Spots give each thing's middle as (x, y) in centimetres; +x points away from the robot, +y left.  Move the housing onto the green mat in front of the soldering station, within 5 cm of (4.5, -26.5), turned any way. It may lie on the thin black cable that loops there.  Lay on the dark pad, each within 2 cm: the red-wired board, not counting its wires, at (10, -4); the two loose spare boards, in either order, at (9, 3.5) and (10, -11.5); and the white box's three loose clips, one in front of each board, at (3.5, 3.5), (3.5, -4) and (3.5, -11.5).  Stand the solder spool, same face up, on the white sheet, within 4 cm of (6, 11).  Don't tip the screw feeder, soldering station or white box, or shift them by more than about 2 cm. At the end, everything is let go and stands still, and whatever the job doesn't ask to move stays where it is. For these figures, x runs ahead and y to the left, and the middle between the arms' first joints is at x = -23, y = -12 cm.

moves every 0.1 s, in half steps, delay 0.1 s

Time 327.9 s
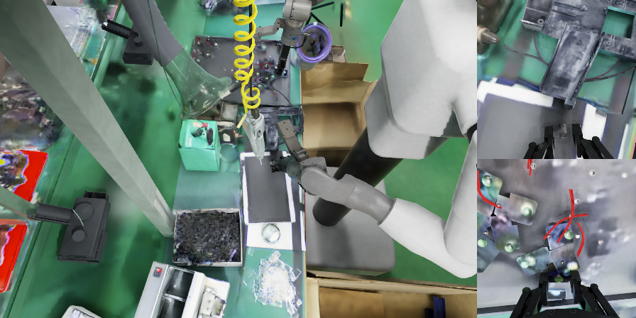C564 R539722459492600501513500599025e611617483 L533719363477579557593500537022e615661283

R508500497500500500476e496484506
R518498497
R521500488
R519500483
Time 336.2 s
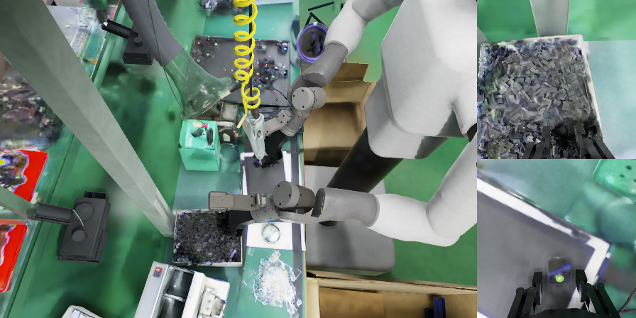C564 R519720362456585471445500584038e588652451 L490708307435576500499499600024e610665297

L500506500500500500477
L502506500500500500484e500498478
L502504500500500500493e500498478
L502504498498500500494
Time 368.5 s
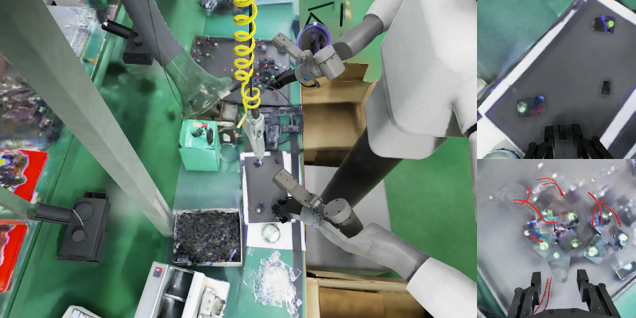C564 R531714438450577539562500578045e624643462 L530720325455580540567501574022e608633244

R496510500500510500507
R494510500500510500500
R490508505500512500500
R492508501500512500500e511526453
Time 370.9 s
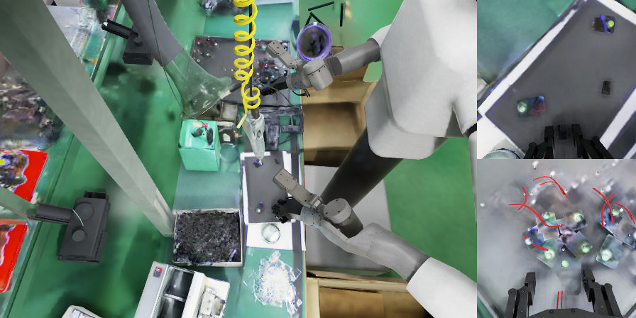C564 R527721438453576544569501572047e632654438 L530720325455580540567501574022e608633244

R500504498500500500460e510506471
R500504498500500500460e510506471
R506504500500502498460
R514504499500500498460
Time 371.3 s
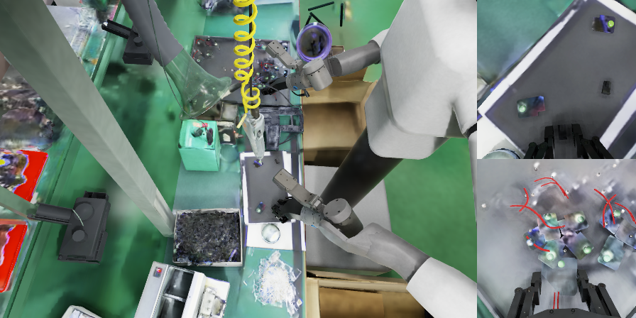C564 R527721438452576544569501572041e633654436 L530720325455580540567501574022e608633244

R522504496
R530502494
R533502491e536490471
R523492492e531494464
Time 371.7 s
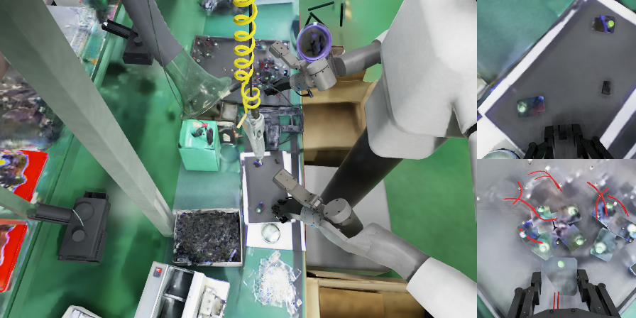C564 R531721437453576545569501572041e636653435 L530720325455580540567501574022e608633244

R512484493
R496468498
R488458499
R490470499e506504469
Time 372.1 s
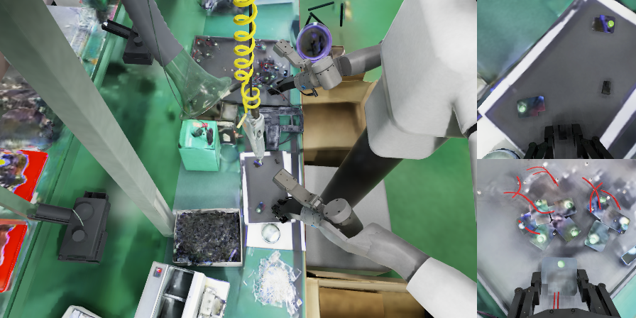C564 R532716436454577544569500572041e639653431 L530720325455580540567501574022e608633244

R492486501e506504471
hold
R498498504
hold
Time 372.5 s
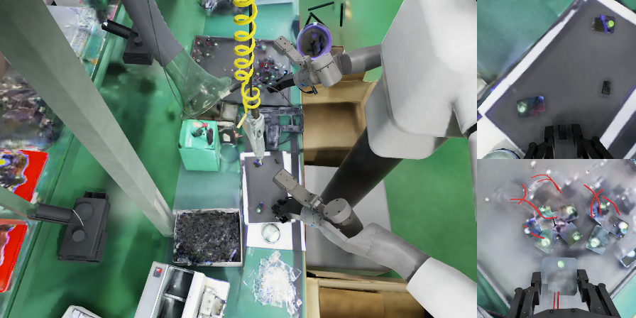C564 R532715436453577544570501572041e640653428 L530720325455580540567501574022e608633244

hold
hold
hold
hold
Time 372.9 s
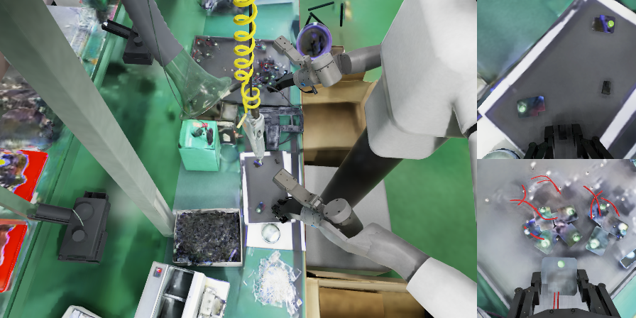C564 R531714436453576544569501572041e640653429 L530720325455580540567501574022e608632243

R494488472502486502490 L500476496
R488476447504472504490 L501452492
R487472431504464504490 L500448472504502504532
R487474431504464504490e515490507 L503458456506504506532
R487476429502464506490e513490507 L508470439502504506522
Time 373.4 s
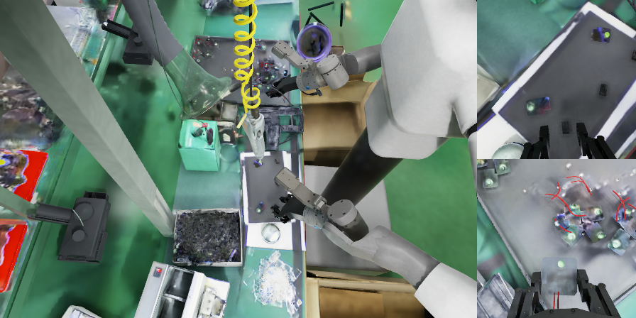C564 R529710426443574537554500584041e641651432 L530711322453578543567499574041e606624239

R489480427500464506490 L510472439502504504505
R489482433502466506490 L509468437502504504500
R487484435502470506490 L509464437500506504500
R490488453502480504490 L515478459498508500500e353360515
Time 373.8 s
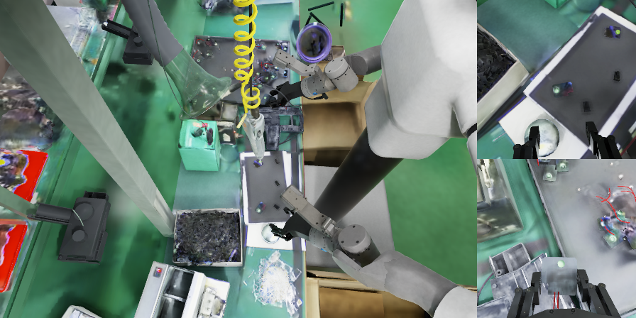C564 R526705411432570522530500595041e641650436 L529702309449572547567500574054e594599232

R488490451502480504490 L518496475496506496500e435436515
R485492437500474504490 L505500492
R484496425500472504490
R487500427502472506490e480512499
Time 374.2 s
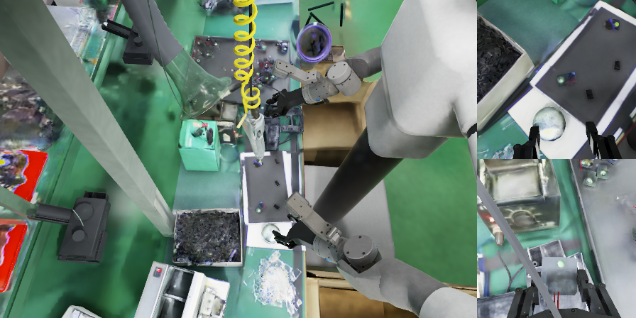C564 R524704401428569512517500599041e638651438 L531702306451574546569500572054e581586233

R486502425500470506490e478510502
R489506427500470502490
R489506429502468504490
R489506427500466504490
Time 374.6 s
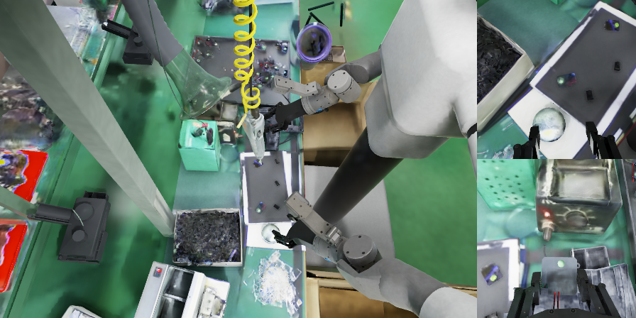C564 R521704384425566495493500600041e632653440 L531702306451574547569500572054e581586233

R491510427500464504490
R489508429500464506490
R491512430500462506490
R491512430500460506490
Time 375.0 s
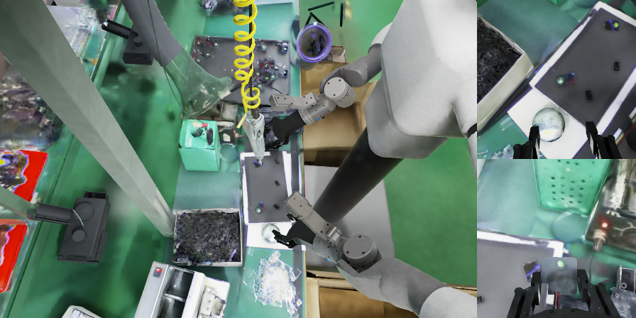C564 R520706369427563474467501594041e623655444 L531702306452574547569500572054e581586233

R491514432500462506490
R489514433499462508490e450506508
R489516433497462508490
R492520440496466506490
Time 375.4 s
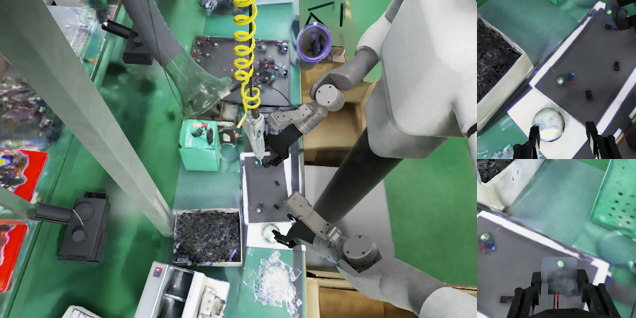C564 R519709354435560454442500582041e614656446 L531702306452574547569500572054e581586233

R491512463498478504490
R492516473498482504490
R494520472498482504490
R496522476498486504490
